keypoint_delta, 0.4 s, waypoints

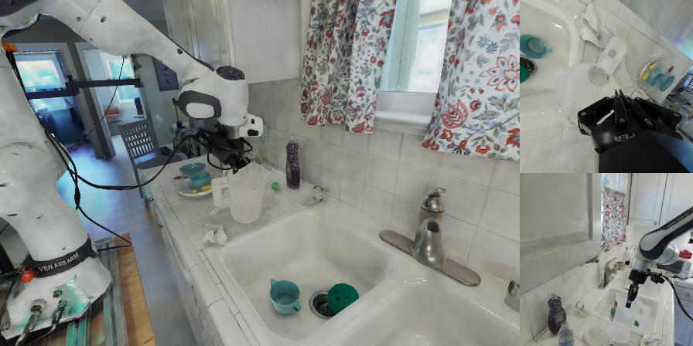R -113 318 804, -11 90 41, -70 -36 61, 2. Camera 532, -3 39 92, 100 8 0

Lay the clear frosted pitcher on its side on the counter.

R534554430454433586458427567
